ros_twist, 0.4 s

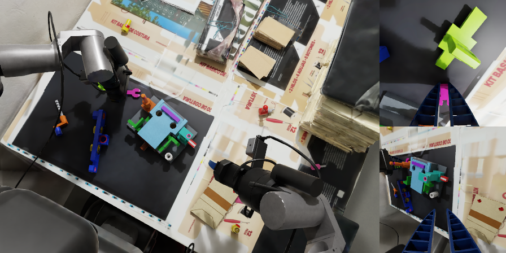R 318 -198 179, 14 56 -82, 5 -83 -56, 20. L 431 175 13, 3 -6 -100, 93 37 0, 13. Camera 229 -168 971, 19 10 -98, 44 -90 0

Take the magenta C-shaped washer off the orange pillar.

right_twist: {linear: {x: 0.000, y: 0.000, z: 0.002}, angular: {x: 0.00, y: 0.00, z: 0.00}}
right_gripper: {position: 0.019}
left_twist: {linear: {x: 0.000, y: 0.000, z: 0.000}, angular: {x: 0.00, y: 0.00, z: 0.00}}
left_gripper: {position: 0.029}
